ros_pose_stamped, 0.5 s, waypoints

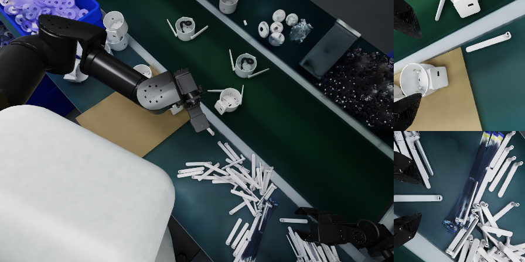R 337 -416 48, -21 27 -94, 78 62 0, 50. L 397 182 111, 11 23 -97, -91 41 -1, 91. Camera 181 -77 896, 20 17 -96, 66 -75 0
right_pose: {position: {x: 0.3375, y: -0.4157, z: 0.0480}, orientation: {x: -0.427, y: -0.888, z: -0.076, w: 0.154}}
right_gripper: {position: 0.0497}
left_pose: {position: {x: 0.3966, y: 0.1817, z: 0.1108}, orientation: {x: -0.539, y: 0.833, z: 0.066, w: 0.108}}
left_gripper: {position: 0.0912}

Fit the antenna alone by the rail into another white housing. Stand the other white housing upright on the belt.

right_pose: {position: {x: 0.3374, y: -0.4157, z: 0.0480}, orientation: {x: -0.427, y: -0.888, z: -0.075, w: 0.154}}
right_gripper: {position: 0.0506}
left_pose: {position: {x: 0.3778, y: 0.1967, z: 0.0811}, orientation: {x: -0.634, y: 0.763, z: 0.077, w: 0.097}}
left_gripper: {position: 0.0924}
